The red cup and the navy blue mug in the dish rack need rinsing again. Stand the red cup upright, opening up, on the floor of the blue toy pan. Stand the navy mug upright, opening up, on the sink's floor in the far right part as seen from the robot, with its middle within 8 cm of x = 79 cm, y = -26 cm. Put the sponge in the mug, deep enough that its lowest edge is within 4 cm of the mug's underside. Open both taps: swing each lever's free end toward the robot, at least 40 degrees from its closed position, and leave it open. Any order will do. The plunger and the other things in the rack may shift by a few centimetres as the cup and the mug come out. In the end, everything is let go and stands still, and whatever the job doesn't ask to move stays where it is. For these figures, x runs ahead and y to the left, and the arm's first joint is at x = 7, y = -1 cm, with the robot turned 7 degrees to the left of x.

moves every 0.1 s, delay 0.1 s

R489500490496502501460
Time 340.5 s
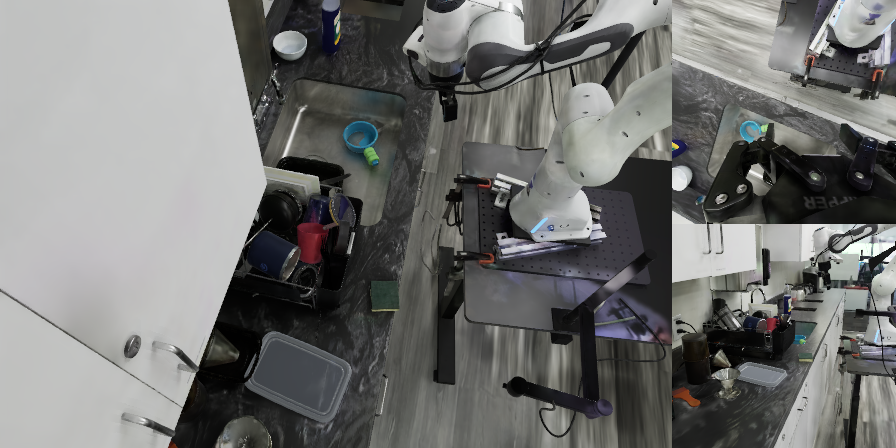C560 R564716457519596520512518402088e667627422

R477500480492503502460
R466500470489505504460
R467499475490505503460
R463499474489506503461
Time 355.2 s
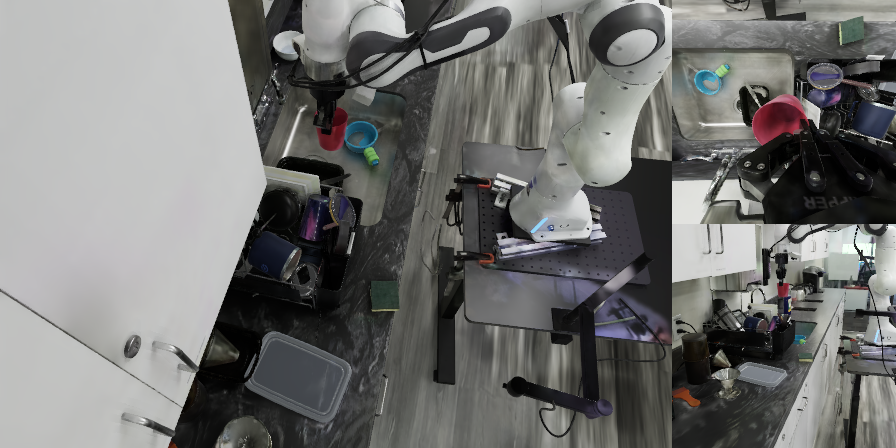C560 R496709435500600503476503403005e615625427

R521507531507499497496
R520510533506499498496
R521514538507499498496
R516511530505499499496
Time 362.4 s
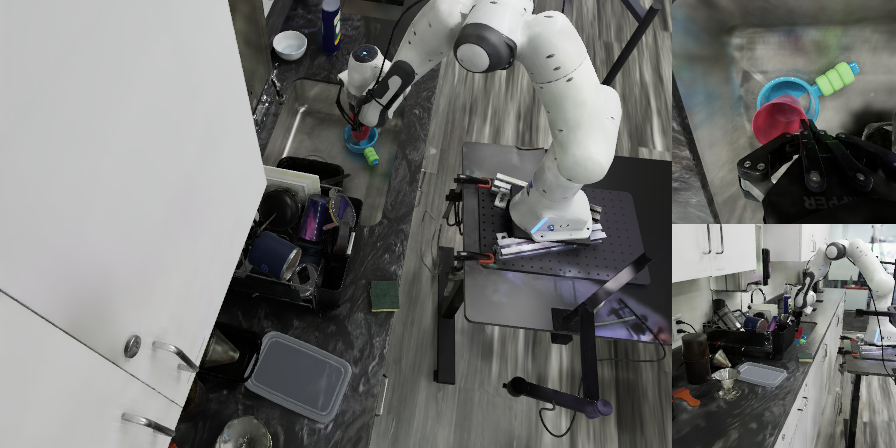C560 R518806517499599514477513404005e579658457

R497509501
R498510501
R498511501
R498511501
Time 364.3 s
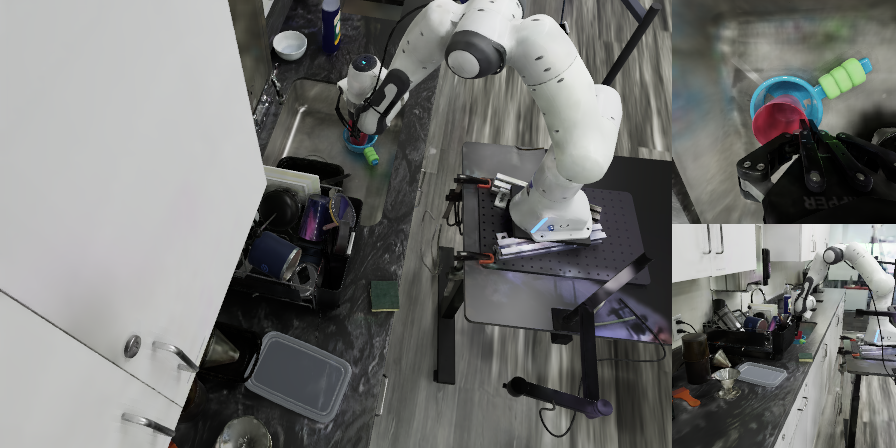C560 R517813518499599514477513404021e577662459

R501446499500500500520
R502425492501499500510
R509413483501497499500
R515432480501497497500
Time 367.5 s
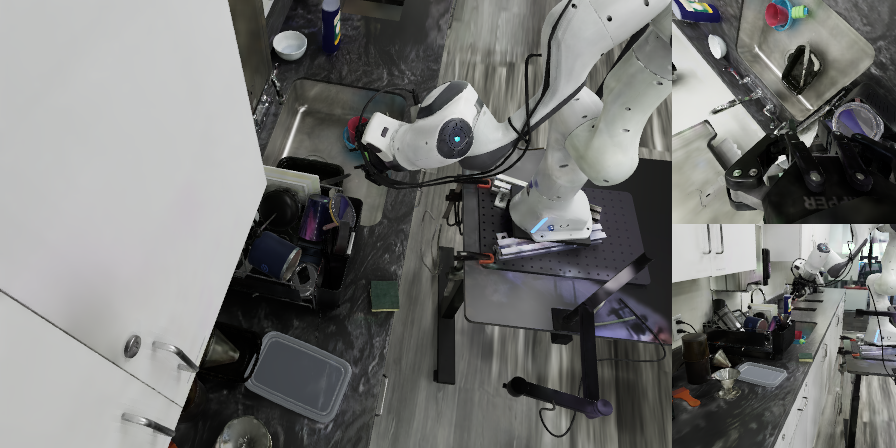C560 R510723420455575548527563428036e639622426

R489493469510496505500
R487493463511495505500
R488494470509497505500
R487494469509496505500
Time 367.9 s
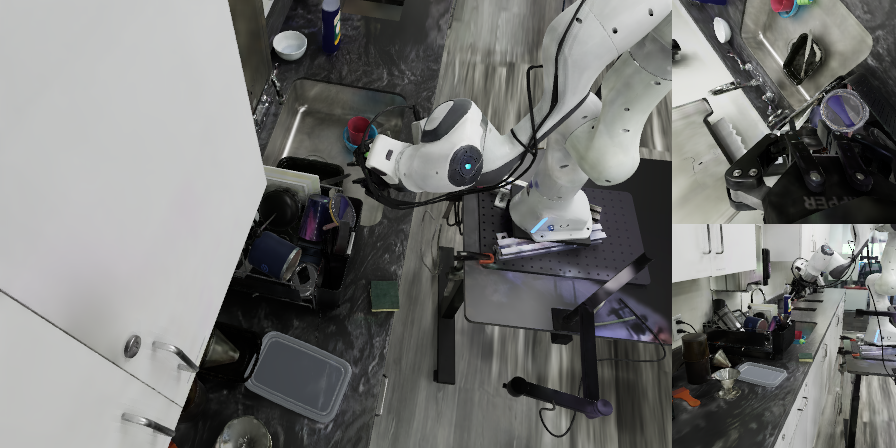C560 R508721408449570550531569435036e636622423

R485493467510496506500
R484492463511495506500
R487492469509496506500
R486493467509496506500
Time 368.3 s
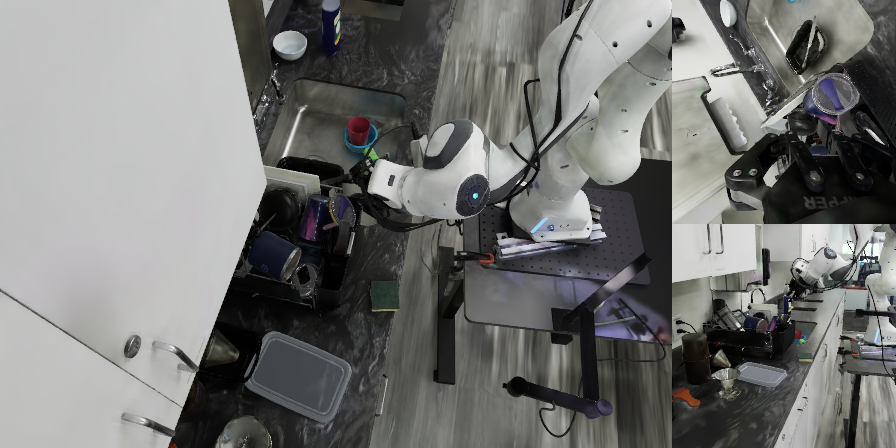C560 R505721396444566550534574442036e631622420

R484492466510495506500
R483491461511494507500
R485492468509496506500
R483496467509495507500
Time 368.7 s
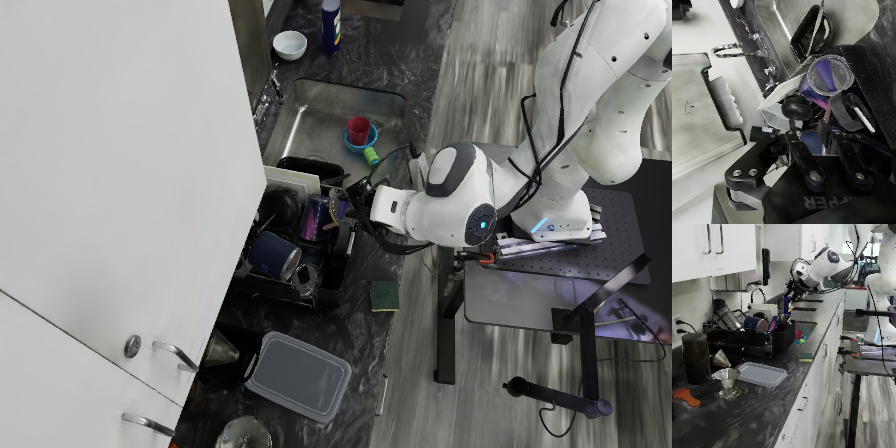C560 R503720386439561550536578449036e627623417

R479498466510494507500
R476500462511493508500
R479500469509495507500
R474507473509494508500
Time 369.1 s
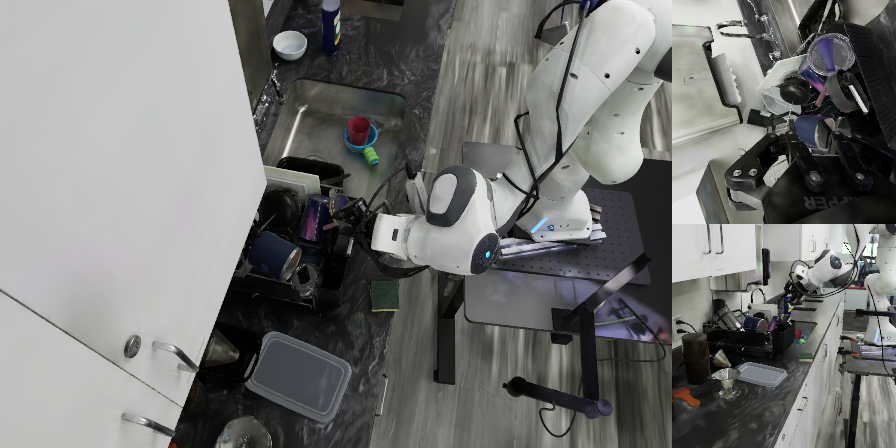C560 R499721376433555550538583458036e620625412

R469513477510493508500
R465517478511492509500
R471515482509494508500
R472515486508494508500
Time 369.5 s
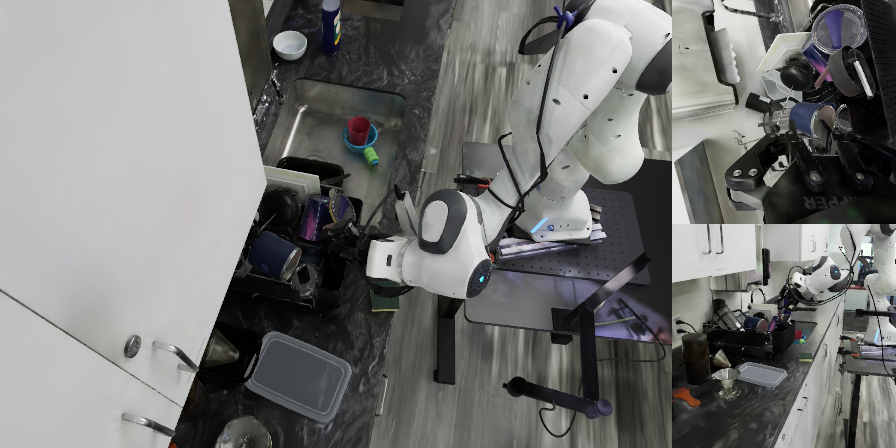C560 R492727369427549548538587469036e612628408

R475513490507495508500
R476510493506496507500
R479508496505497507500
R481505497505497507500
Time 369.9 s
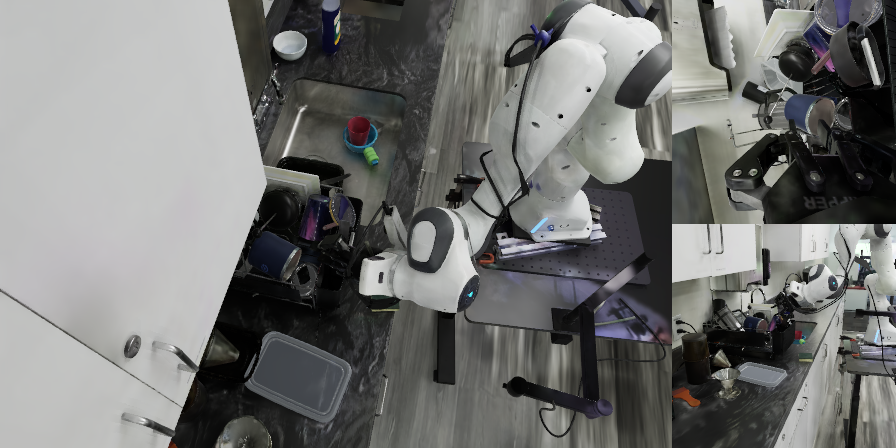C560 R487733367424545546538589475036e606632405

R483502498504497507500
R485501498503498507500
R486500498503498507500
R486499498503498506500
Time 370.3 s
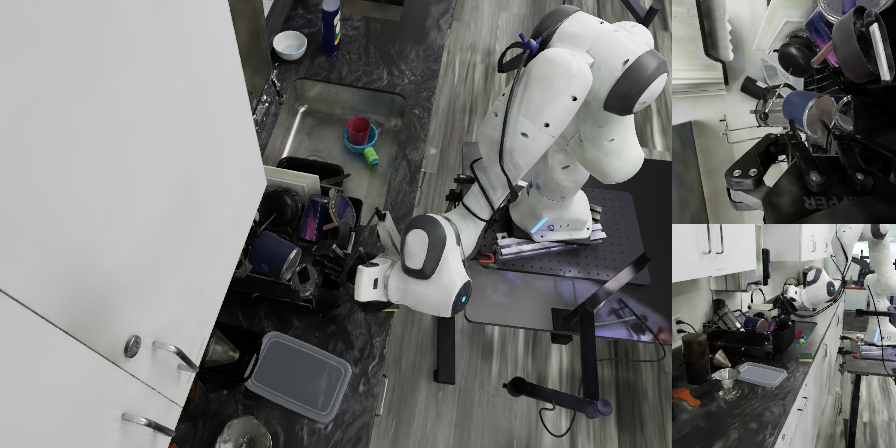C560 R484736366422543545538590479036e602634403

R486500498503498506500
R488498498503499506500
R490496499502499506500
R492494499502499506500
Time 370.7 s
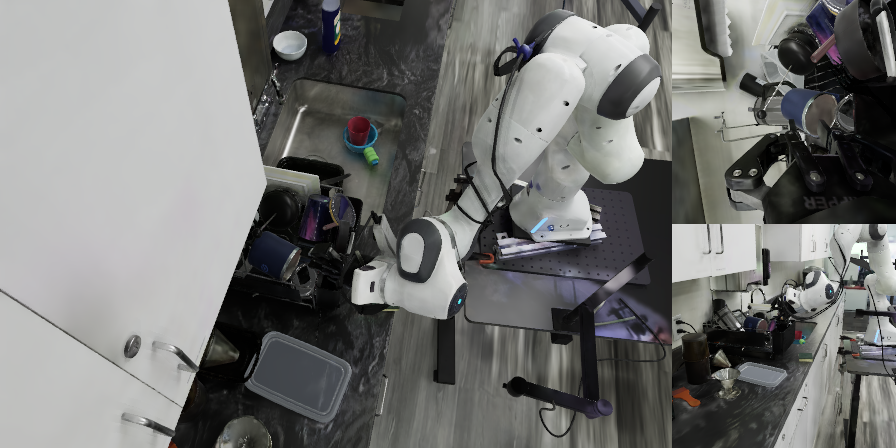C560 R482737366421542545538591481036e600635402

R493493499501499506500
R493492500501500506500
R494492500501500506500
R495494500501500505500
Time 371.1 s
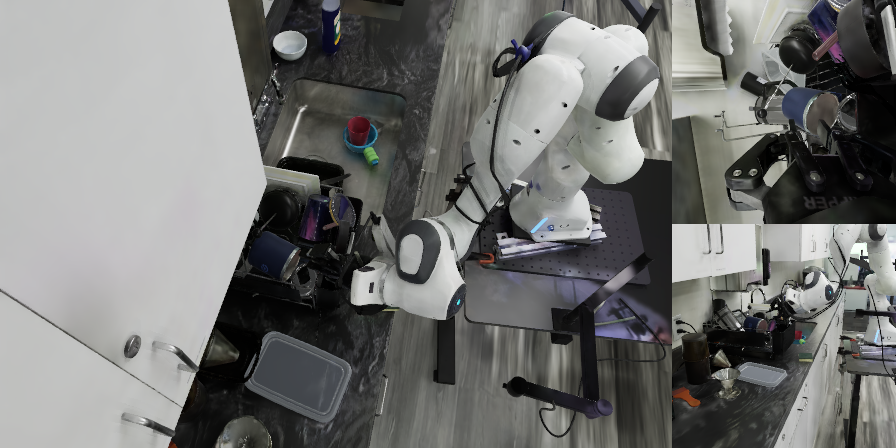C560 R481736366420540545535592481036e600635402

R497497499501500503500
hold
hold
hold
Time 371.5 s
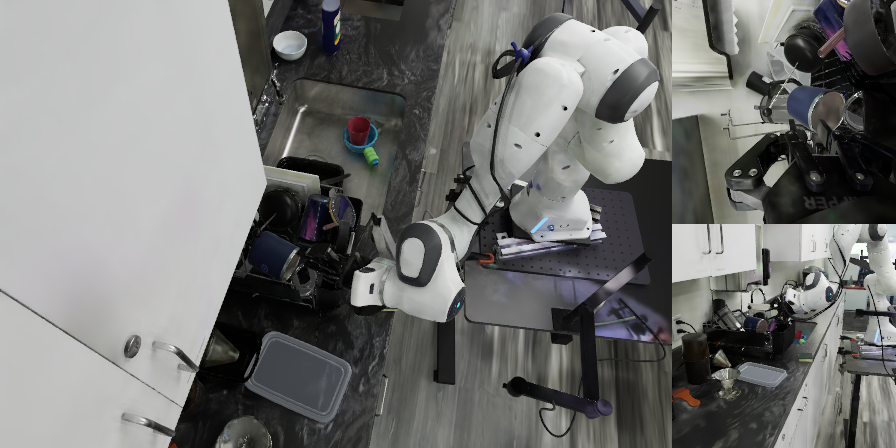C560 R481736366419537545533593482036e600636401

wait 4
R492508504
R486514507
R481518508499499500500
R480520508
R485516504
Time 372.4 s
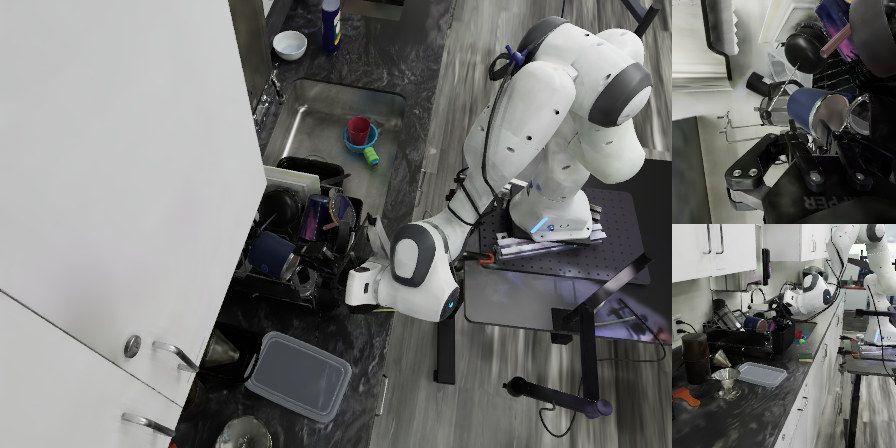C560 R477738368419536546531593483036e597638401

R486514502
R488511501498498498500
R488510501498498498500
R489509502497498498500
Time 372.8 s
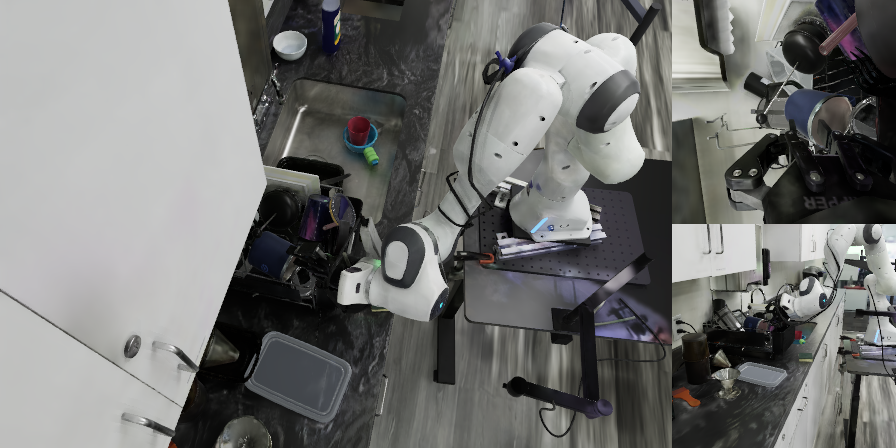C560 R474741370419535547531594484036e594640400

R489510502497498498500
R489510502497498498500
R490510502497498498500
R492509500497498498500
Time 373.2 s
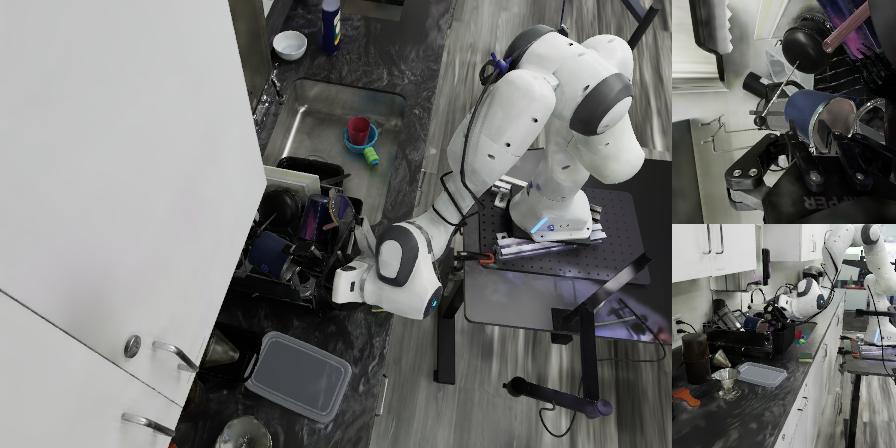C560 R471743371419535546531594484036e593641400

R494507499497498498500
R496506498497498498500
R497505497497498498500
R498504498497498498500
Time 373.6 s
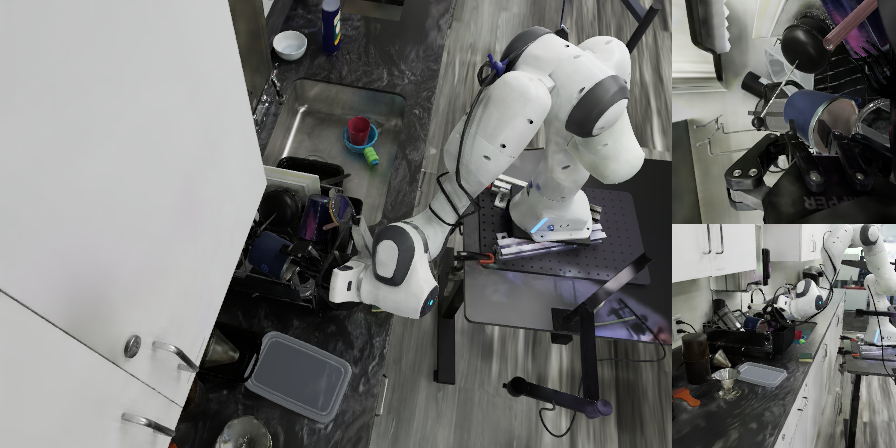C560 R470744371418536545531593483036e592642400

R498503499
R499502500
hold
hold
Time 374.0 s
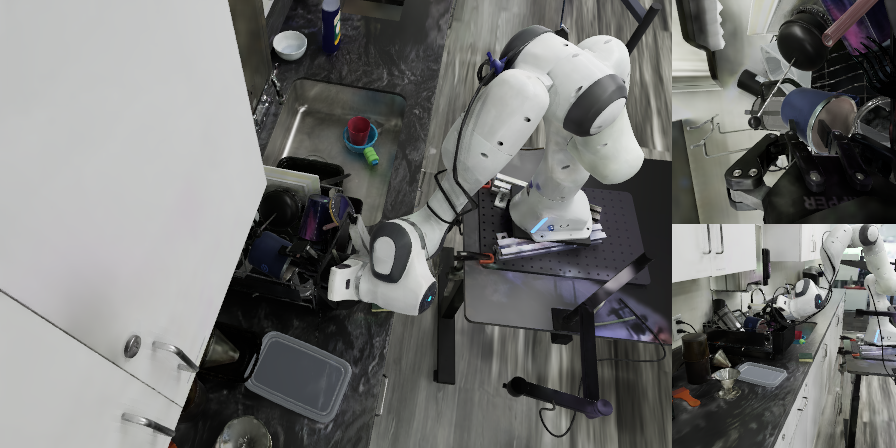C560 R469744371418537544533593482036e591642401

R502499498
R502499499
R501499499
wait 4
R501499501501501500465
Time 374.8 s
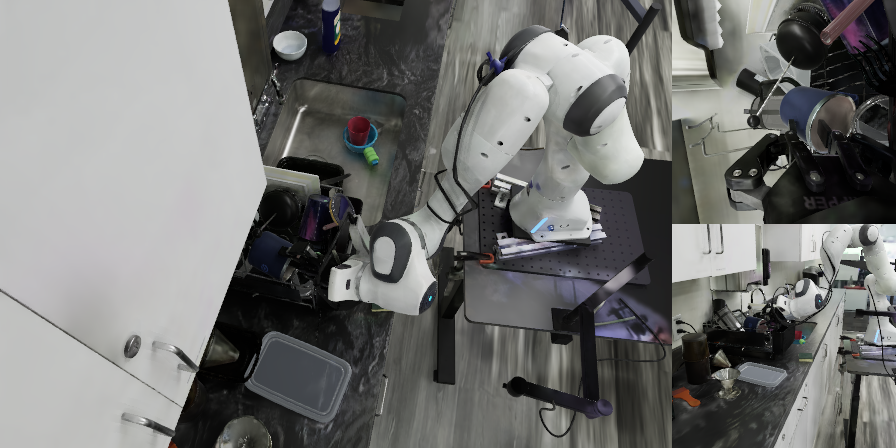C560 R470745371418538544533593482036e591642401

R501499501501501500465
R501499501501501500467
R501499501501501500478
R502502501501501499486
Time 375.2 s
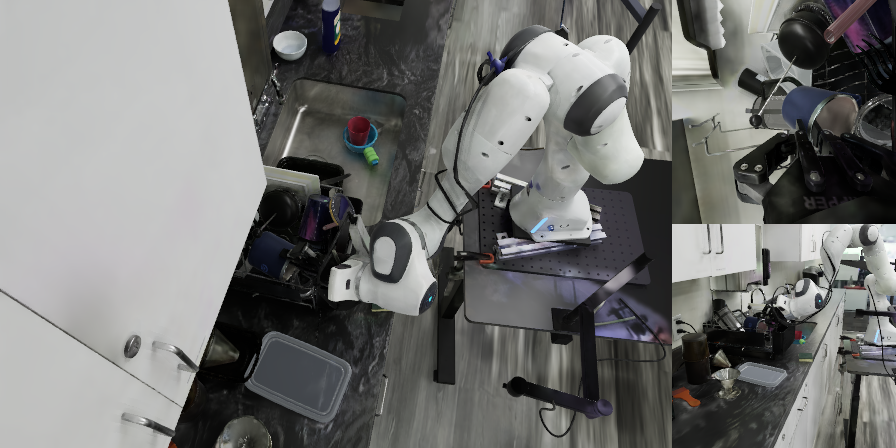C560 R469743371418536544532593482013e592641401

R503505500500500499488
R503505500500500498488
R503506500500500498488
R503505500
R503505500
R503505500
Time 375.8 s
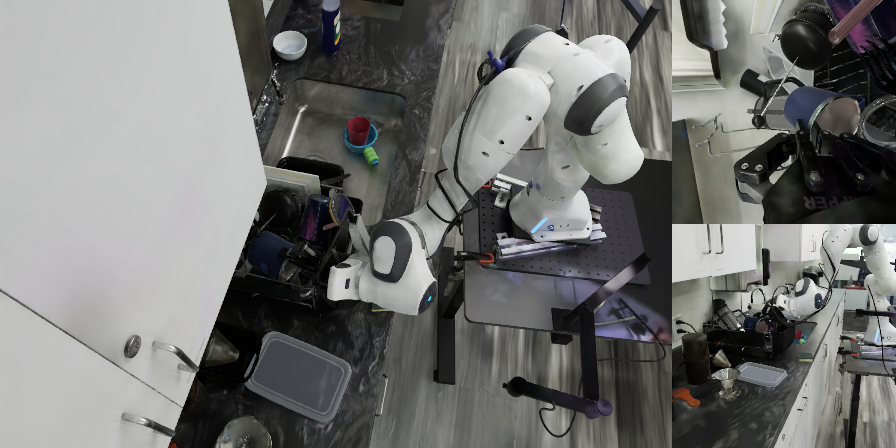C560 R469743371418536544532593482013e592641401

R503505500
R503493500
R504482499
R505469499
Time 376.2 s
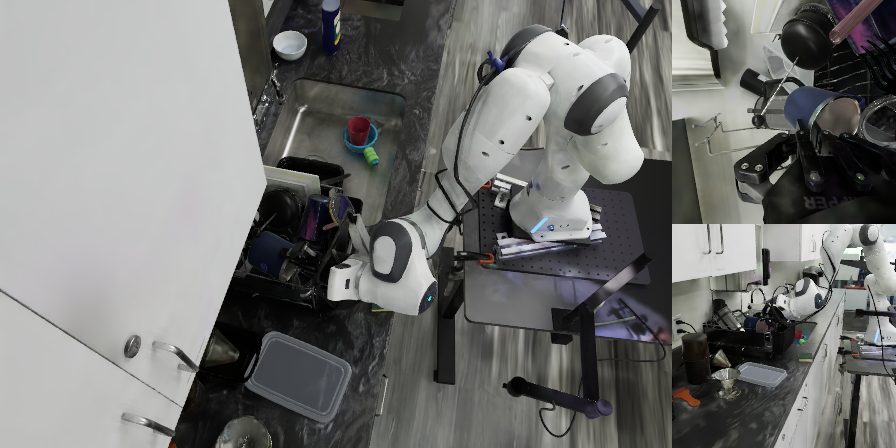C560 R469742371418537545533593483012e593640401

R505458498
R509449495497500497489
R514444492496499494493
R521437491494497490495
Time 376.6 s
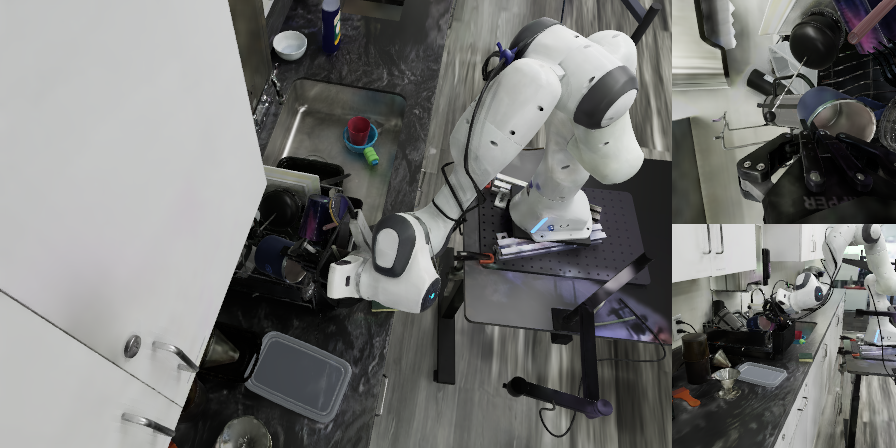C560 R471733368421542544538591480005e598636404

R527430490492496486495
R535422492490496484495
R527435499493497490495
R529431503494497491495
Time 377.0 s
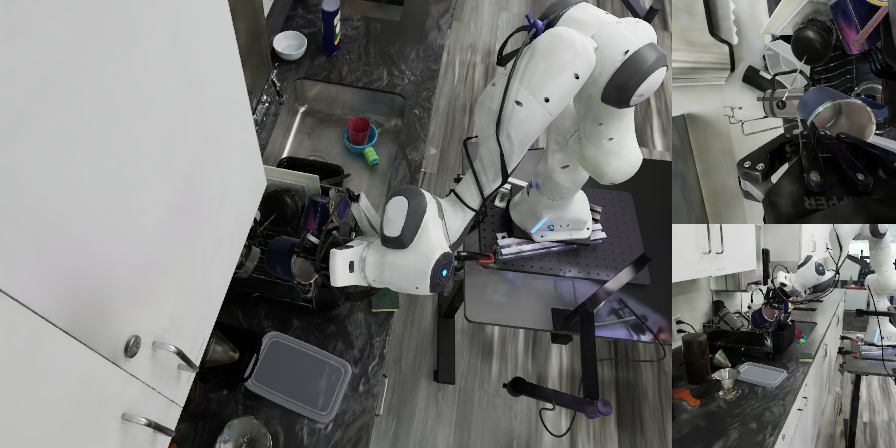C560 R478719363428558538551582474005e607631408

R532437521493499489495
R536438535491501485495
R531447549491502488495
R526459555492502491495
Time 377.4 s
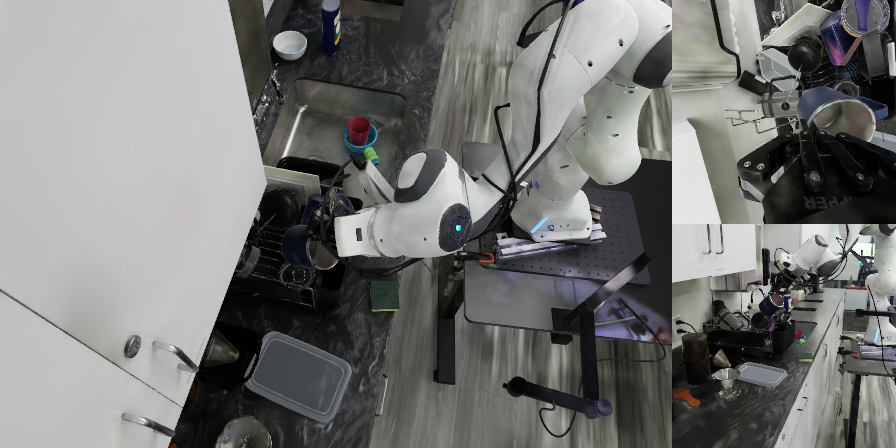C560 R487706368438571533563570467005e618625414

R522473557493502494495
R517483546494501496495
R515486544494502496495
R515486545494502496495
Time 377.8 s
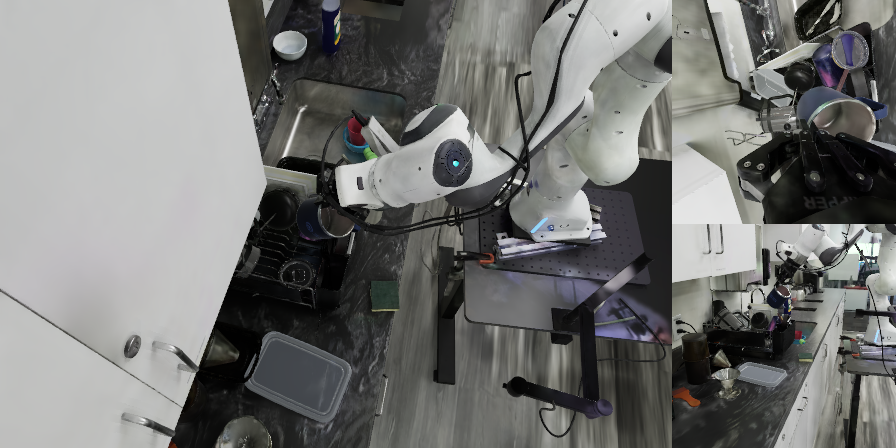C560 R491703382445578531568563461005e628623419

R515484549493502496495
R512483542494502497495
R513483543494502497495
R514483544494502497495
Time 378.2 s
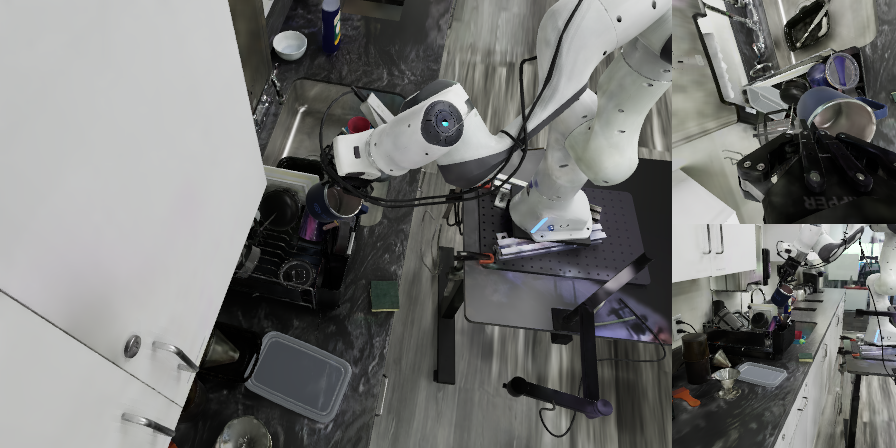C560 R494703394452583528571555456005e633622422

R515484548494502496495
R513484541495502498495
R513485543495503497495
R514487544494503497495
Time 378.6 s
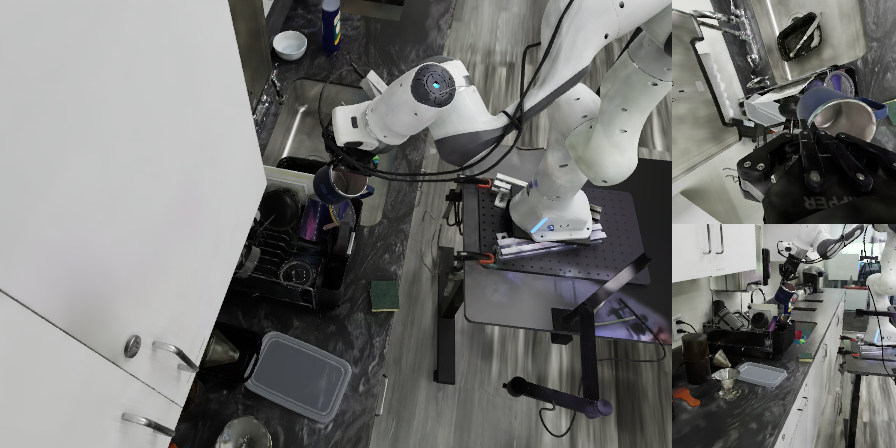C560 R497702406458587525572549452005e636622425

R515488549493504495495
R514488542495503496495
R513490543495504496495
R513493543495504496495
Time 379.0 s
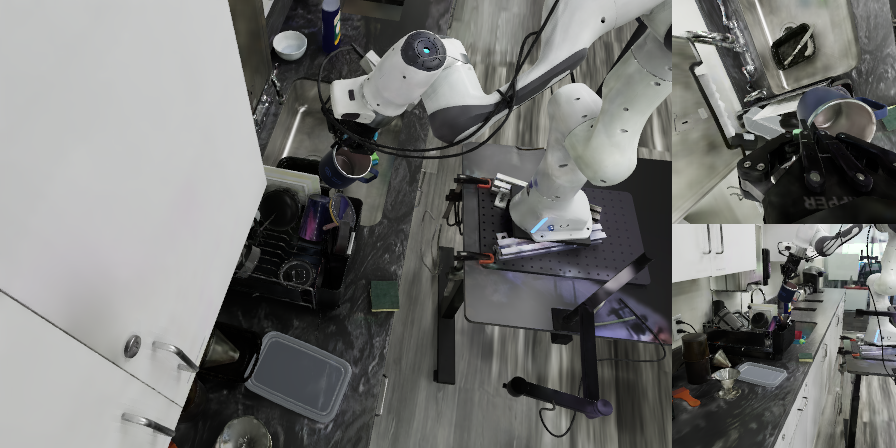C560 R499703419464591521573542446005e639622427

R513496548494505495495
R512494541495504496495
R510497541495505496495
R508499541495506496495
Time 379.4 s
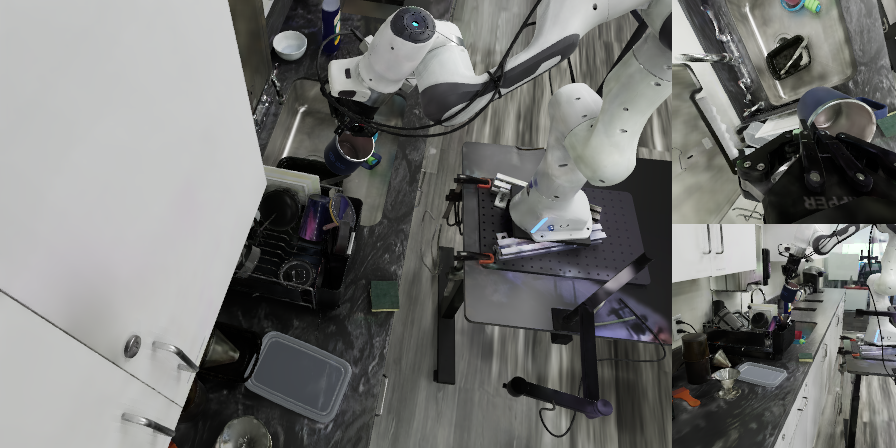C560 R501706431469593518572535441005e639622429

R507503545495506496495
R504502538496505497495
R501506538496506497495
R498509538496506497495
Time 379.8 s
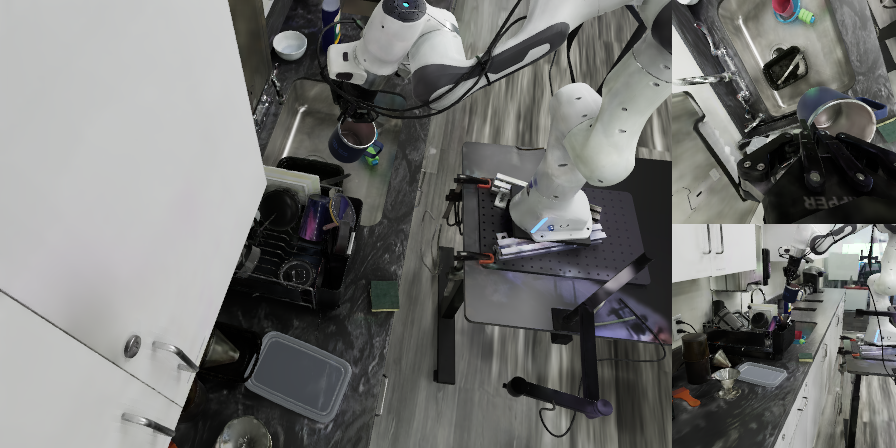C560 R503709441473595516571531436005e637622430

R495511542496507497495
R493507536496506499495
R489507538497506500495
R486508539497507500495
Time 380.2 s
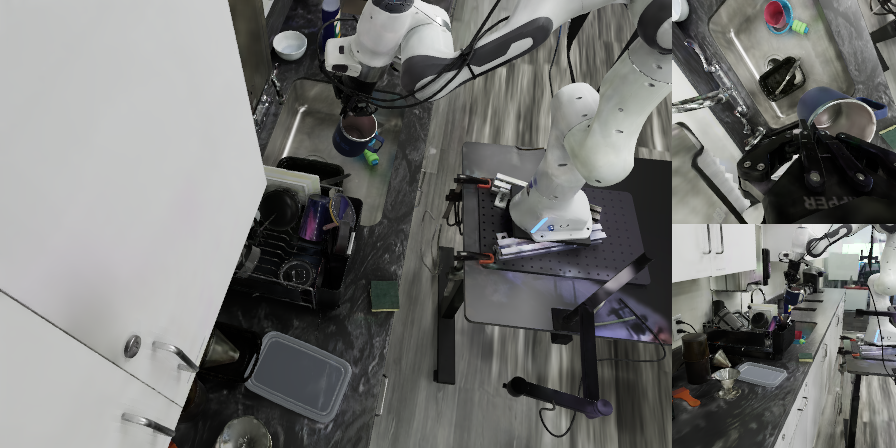C560 R504716451479597514568525431005e633622431

R484510543496507500495
R484507537497506500495
R483508539497506500495
R483509540498507500495
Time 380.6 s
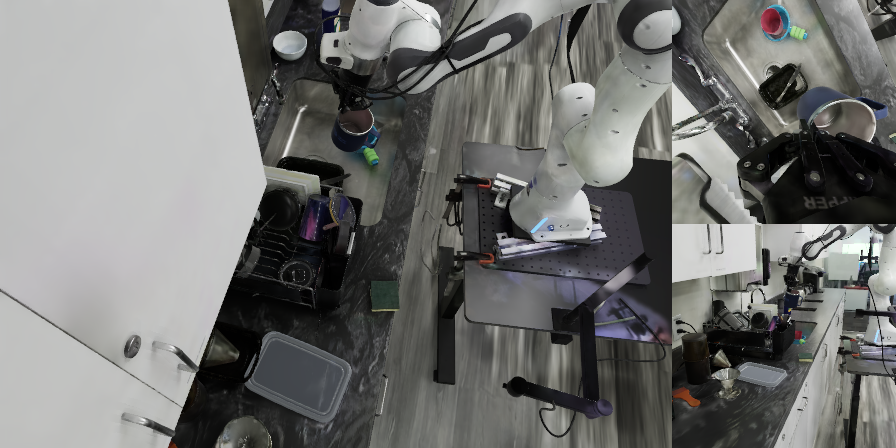C560 R503722461482598512564521426005e627623431

R482511544497508500495
R483507538498506501495
R483508540498506501495
R483509541498507501495
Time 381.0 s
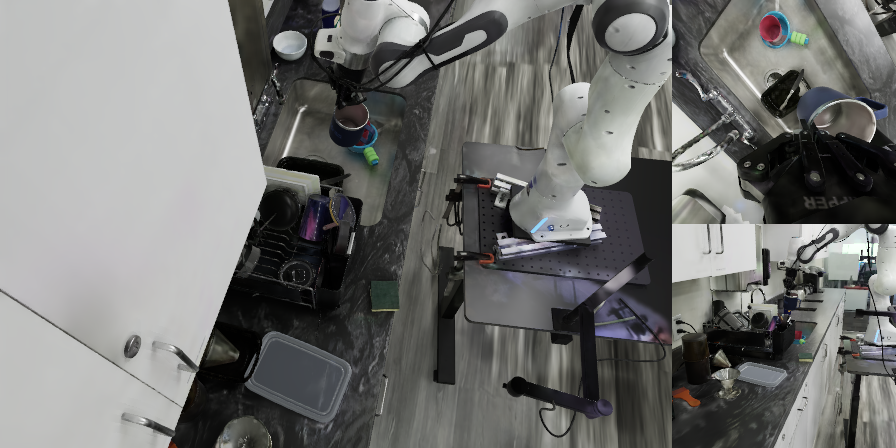C560 R501730472485598510558516421005e618625432

R482511545497508500495
R483507540498506500495
R483508542499506500495
R483510542498507500495
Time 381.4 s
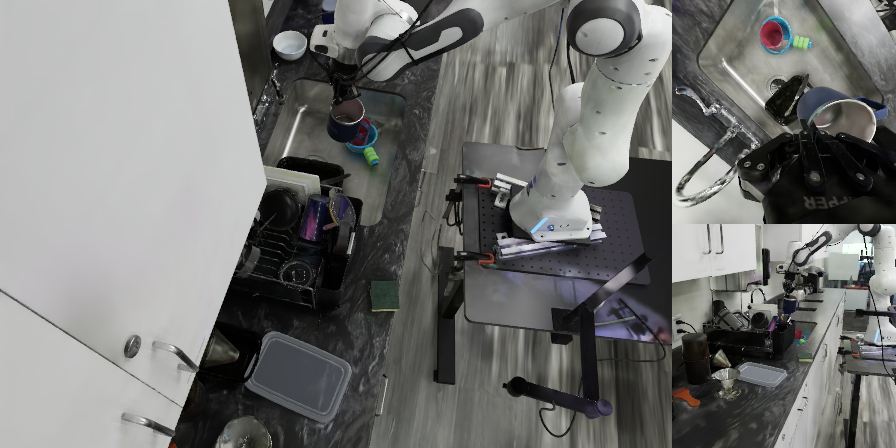C560 R499736482488599508553513416005e609628434

R483512545498507500495
R484507540498506500495
R484508542498506499495
R484509543498507499495
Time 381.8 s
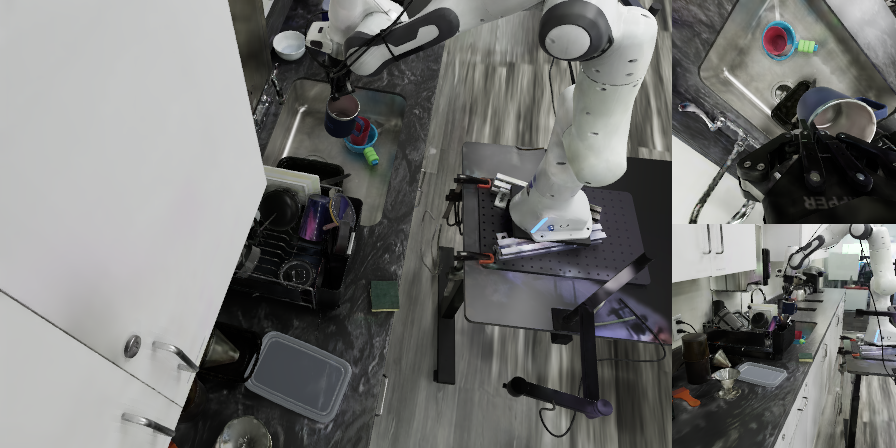C560 R497743492490599506548510413005e601632436

R484511545497507498495
R486507538498506498495
R486508539498506498495
R485509539497506498495
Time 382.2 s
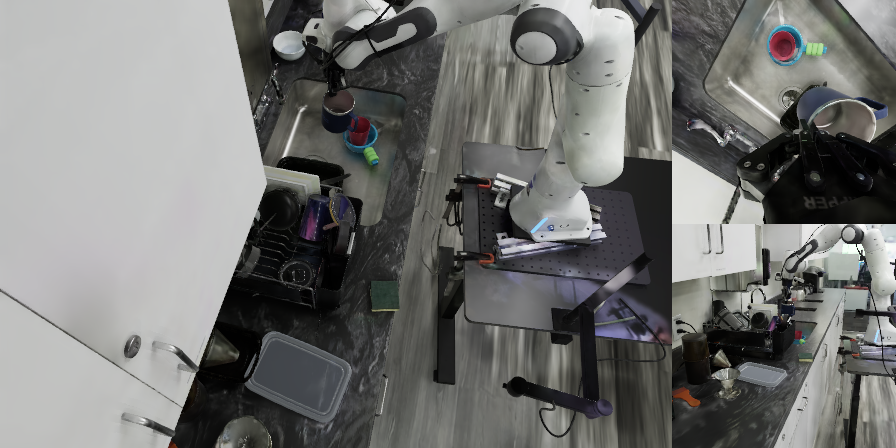C560 R496749502492600505542508410005e594637440

R485512542496507498495
R486508536497506498495
R485511536497506498495
R483514534497506498495
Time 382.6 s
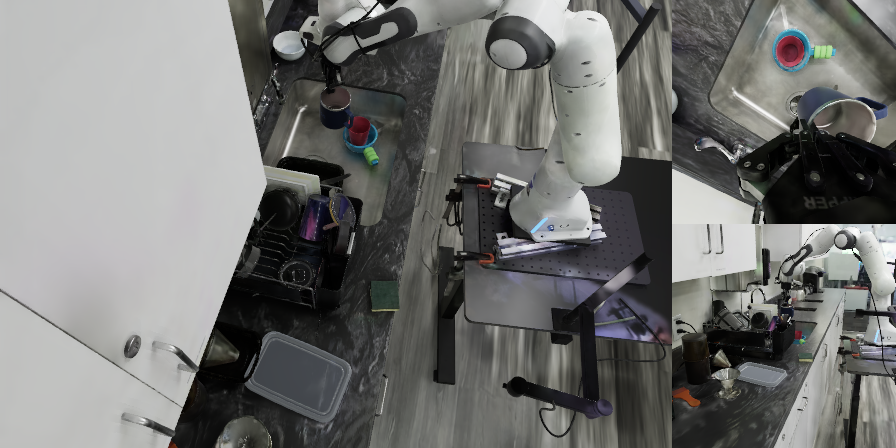C560 R494757512495600502535504407005e585645445

R482517536496507499495
R483512531497506499495
R483515531497506499495
R482518530497507499495
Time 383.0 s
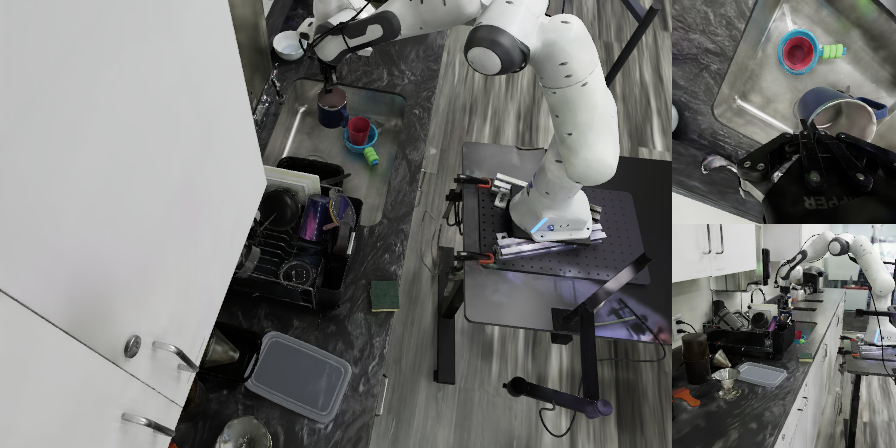C560 R492766520497600500530501405005e579653450

R480522530497508499495
R482516526498507499495
R481520524498508500495
R480522522498509500495
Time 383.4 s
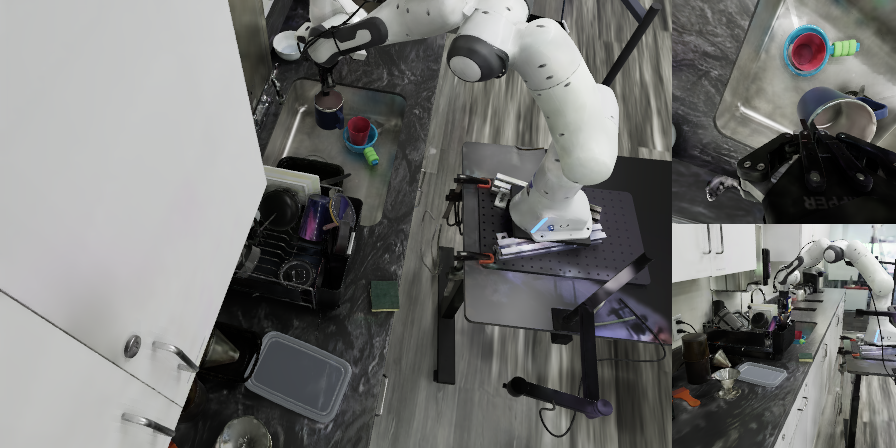C560 R490777527498600498524498403005e575663456

R479526522498509500495
R481519519499508500495
R481522519499507500495
R481524517499507500495
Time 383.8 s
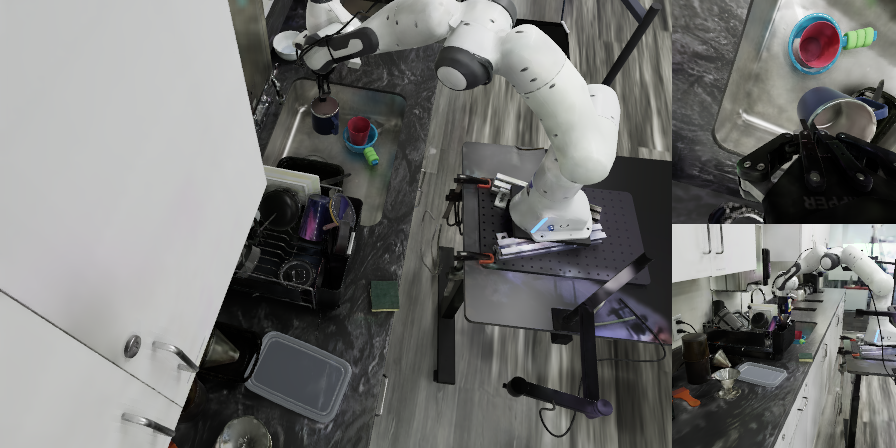C560 R488788531498600496518497402005e571674460

R481526517499507500495
R483520516499507500495
R485518513499505500495
R487513510499504501495
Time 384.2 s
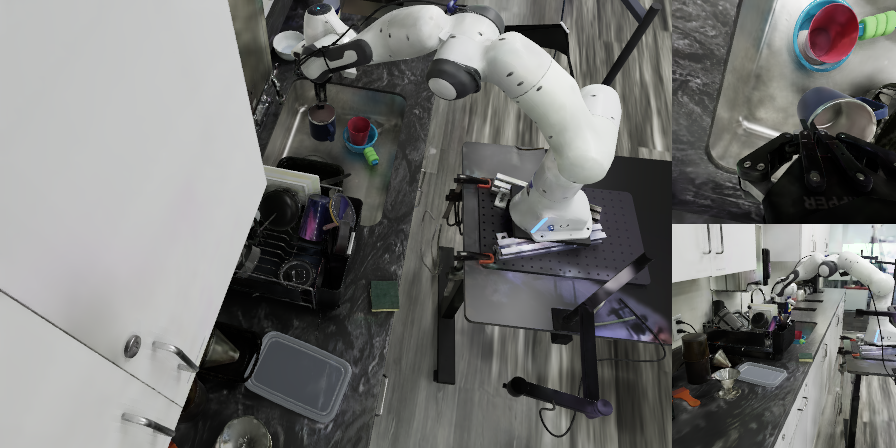C560 R486799533499600496514496401005e569683463

R487509508
R488505507
R488502507
R488499507
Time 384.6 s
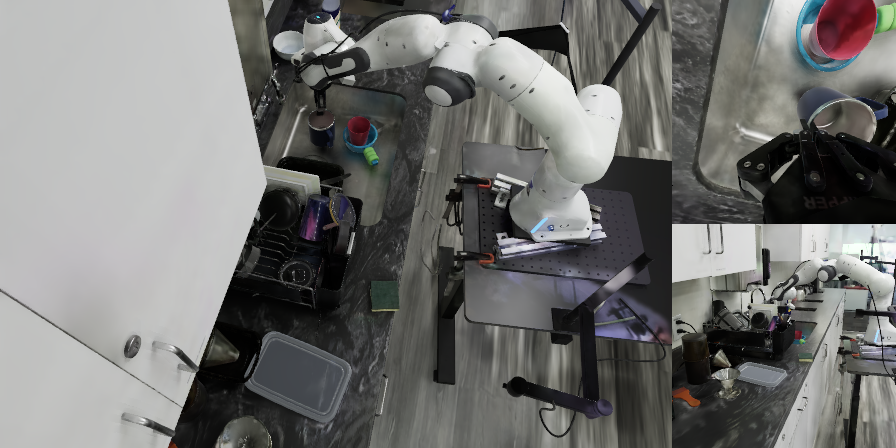C560 R486805533499600495513495401005e569689465

R488497507
R489496507
R489495507
R489495507
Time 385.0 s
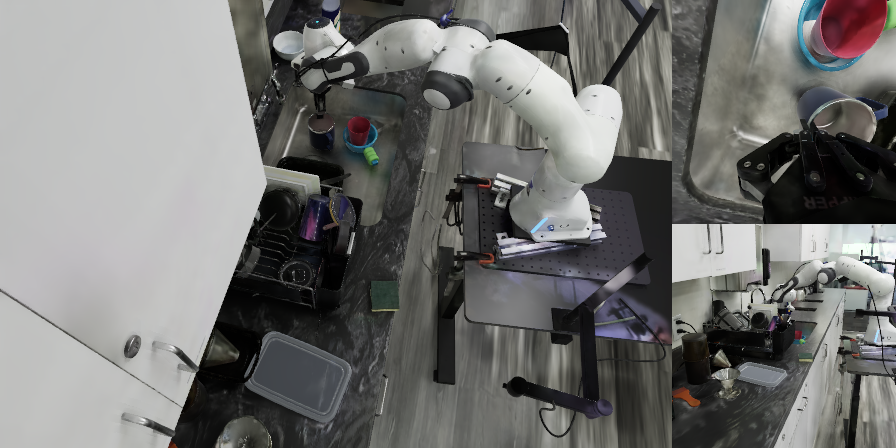C560 R486808533499600494513494401005e569692466

R489493508
R488491508502502501495
R488489508502502502495
R489487507502502502495
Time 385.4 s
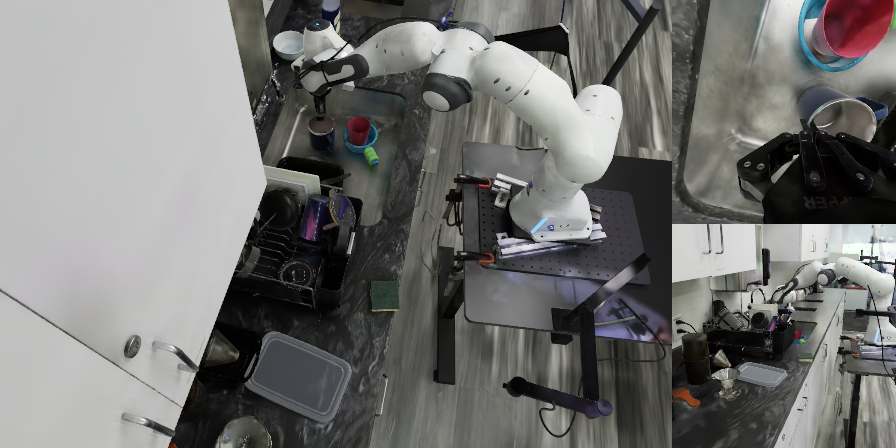C560 R486810533499600494513494401005e569693466

R489486507
R489486507
R489486507
R491487507
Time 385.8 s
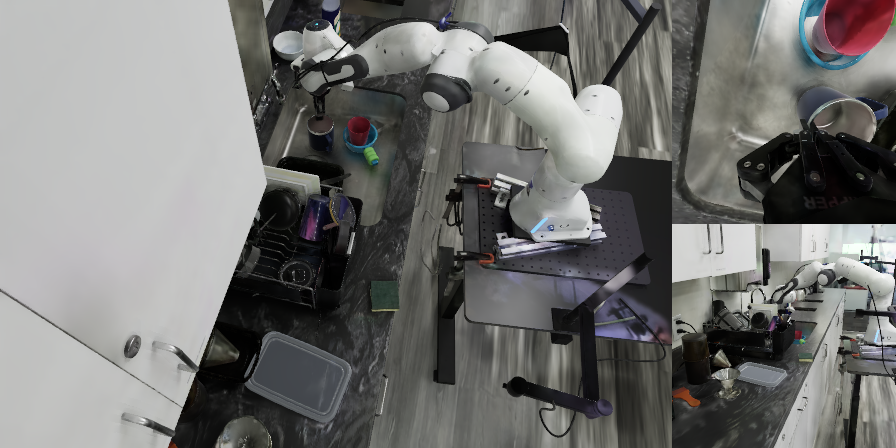C560 R484809534498600495513495401005e569693466

R495491505
R500496503
R502499501
R503500500
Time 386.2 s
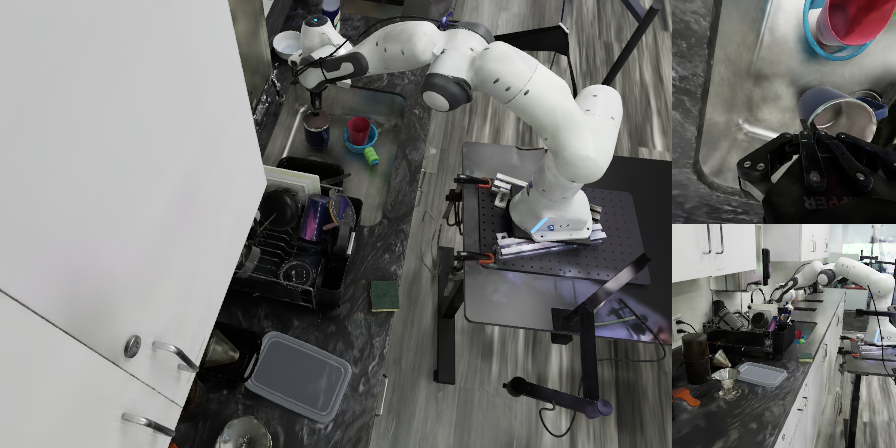C560 R482806535496600496512496401005e569693466

R503500500
R503500499
R503500499
R503500499
R503500499
R502500499
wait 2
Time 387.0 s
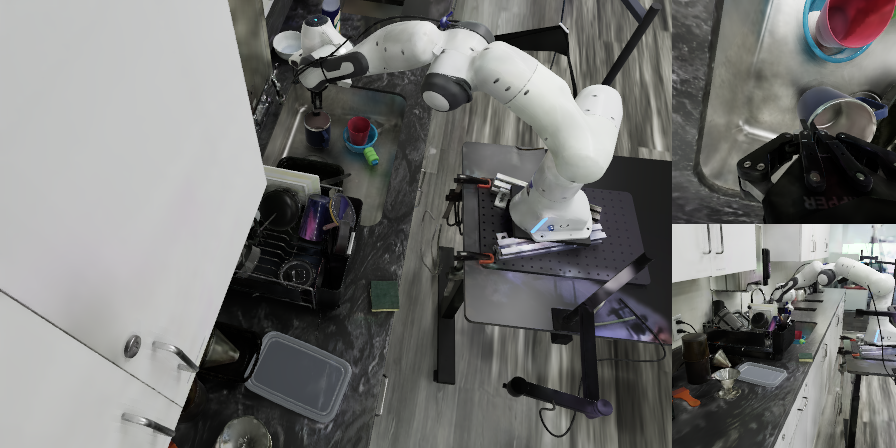C560 R483807535497600496511496401005e569694466

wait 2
R501503500
R501506500
R501509500
R500511500
R500512501
R498512502
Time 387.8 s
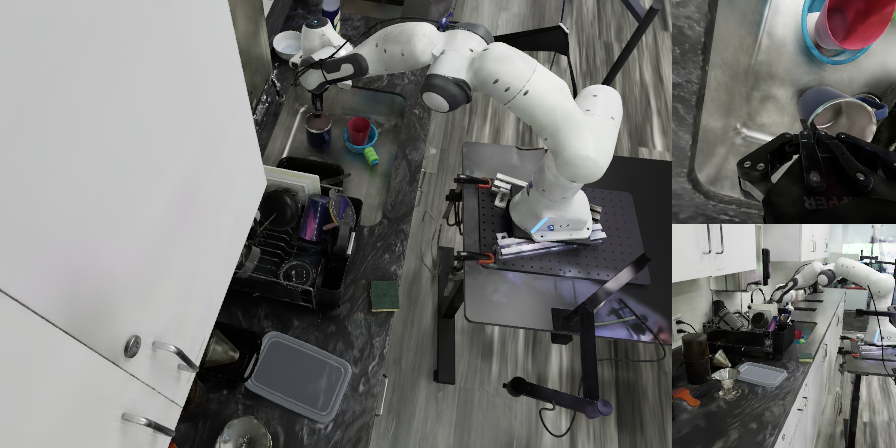C560 R484809534498600495511495401005e569695466

R497512502
R495512503
R494512504500500502495
R494513504
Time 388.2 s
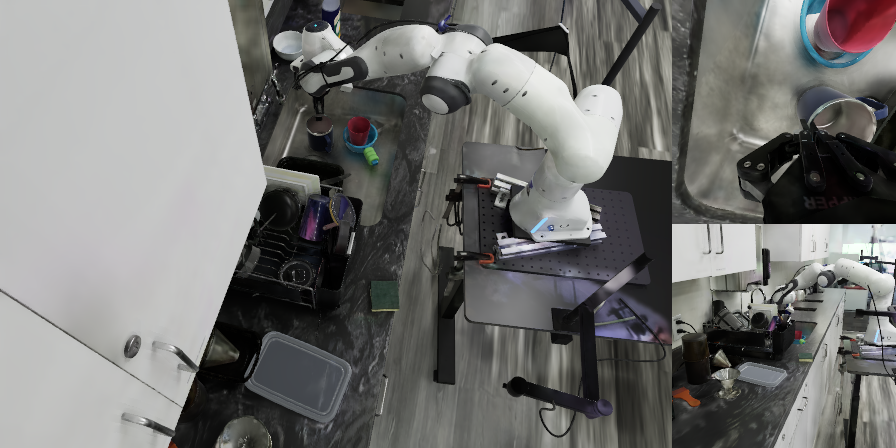C560 R485812534499600495512495401005e568696467

R494513505
R494514505
R495517504
R500500500500500500495
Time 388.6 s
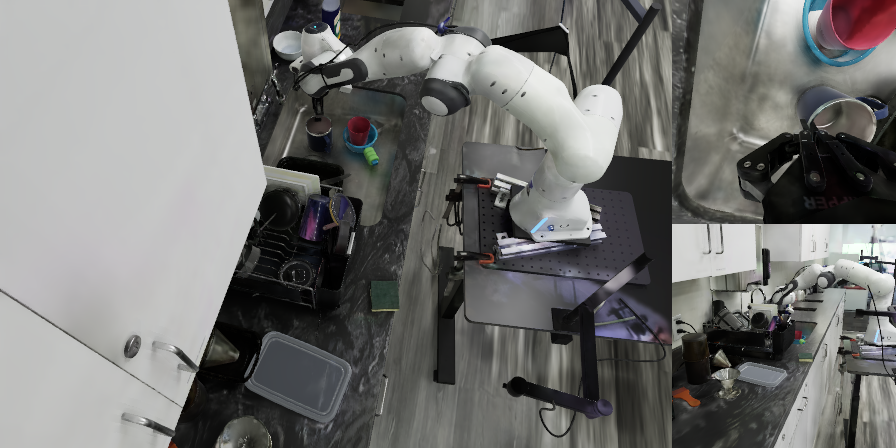C560 R484812534499600495512495401005e568697467

R500500500
hold
hold
R500497500500500500540
R500493500500500500540
